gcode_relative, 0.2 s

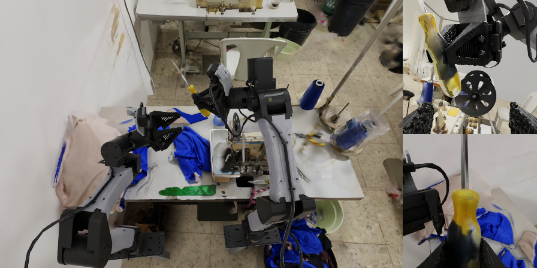R 321 -57 446, 33 88 -32, 90 -40 -16, 25. L 271 13 409, 14 -94 31, -98 -9 20, 61. Camera -101 -34 946, 52 -3 -85, -9 -100 -2

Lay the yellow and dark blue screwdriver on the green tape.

T1 G91 G1 X-10.9 Y13.0 Z-5.3 A-0.2 B0.3 C2.6 S0.0
T2 G91 G1 X2.3 Y-9.1 Z5.8 A0.0 B-0.1 C0.2 S56.1
